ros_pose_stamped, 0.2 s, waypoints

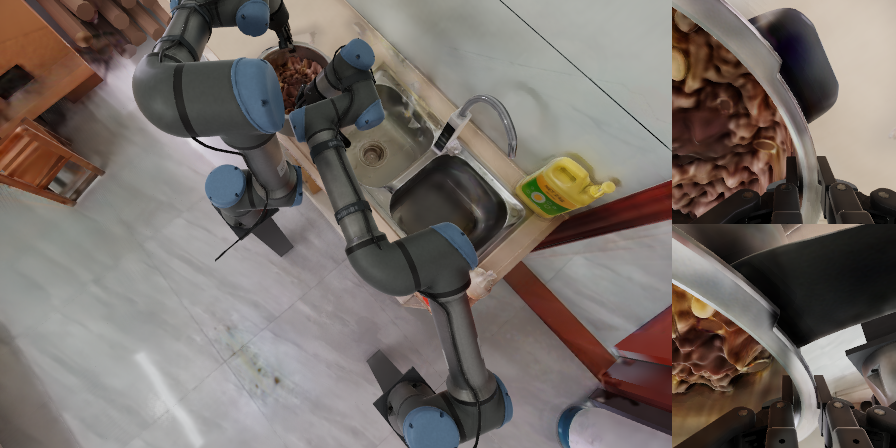R 283 459 883, -49 33 -81, -56 -83 0, 16. L 432 660 883, 19 -13 -97, 56 83 0, 15. Camera 27 -29 1819, 14 17 -97, 76 -65 0
right_pose: {position: {x: 0.2828, y: 0.4589, z: 0.8825}, orientation: {x: -0.910, y: 0.278, z: 0.294, w: 0.089}}
right_gripper: {position: 0.0161}
left_pose: {position: {x: 0.4315, y: 0.6595, z: 0.8831}, orientation: {x: 0.290, y: 0.950, z: -0.033, w: 0.111}}
left_gripper: {position: 0.0151}

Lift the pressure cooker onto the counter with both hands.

right_pose: {position: {x: 0.2809, y: 0.4620, z: 0.8753}, orientation: {x: -0.910, y: 0.278, z: 0.294, w: 0.087}}
right_gripper: {position: 0.0002}
left_pose: {position: {x: 0.4304, y: 0.6630, z: 0.8774}, orientation: {x: 0.289, y: 0.950, z: -0.033, w: 0.111}}
left_gripper: {position: 0.0000}
